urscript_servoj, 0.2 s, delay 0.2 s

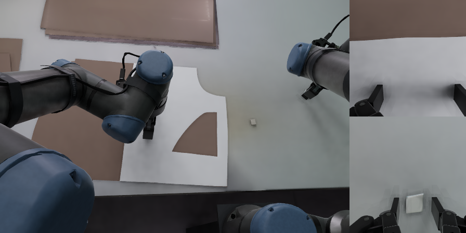R joints -106 -107 -123 -41 90 -60, 420 -562 19, 0 0 -100, 68 -73 0, 44. L joints -119 -106 -127 -37 90 -115, 330 -42 3, 0 0 -100, 100 -10 0, 88. Camera 1 7 866, 36 -13 -92, -5 -99 12
servoj([-1.8547, -1.8612, -2.1398, -0.7137, 1.5781, -1.0502]) # right
rq_move(128) # right
servoj([-2.0840, -1.8555, -2.2168, -0.6410, 1.5705, -2.0033]) # left
rq_move(0) # left

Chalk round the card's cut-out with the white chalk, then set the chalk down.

servoj([-1.8517, -1.8660, -2.1440, -0.7044, 1.5781, -1.0471]) # right
rq_move(127) # right
rq_move(1) # left
